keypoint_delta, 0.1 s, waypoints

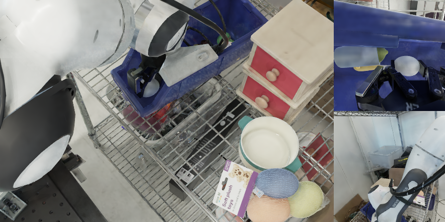R -44 864 499, -20 97 -14, -73 -24 -64, 56. Camera 885, 0 89 45, 100 0 0

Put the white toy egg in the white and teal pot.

R500490500479494482520507517
